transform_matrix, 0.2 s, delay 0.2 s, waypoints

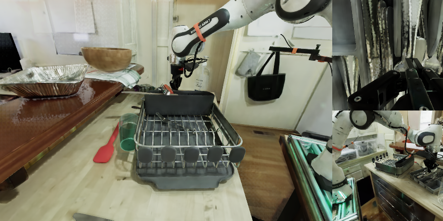R 691 -219 77, -1 0 -100, 2 100 0, 7. Camera 387 614 397, 36 -82 -44, -91 -41 3
matrix: -1.000 0.022 -0.005 0.691 0.022 1.000 0.000 -0.219 0.005 0.000 -1.000 0.077; gripper: 0.007

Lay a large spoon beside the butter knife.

matrix: -1.000 0.020 0.000 0.689 0.020 1.000 -0.003 -0.217 0.000 -0.003 -1.000 0.080; gripper: 0.000
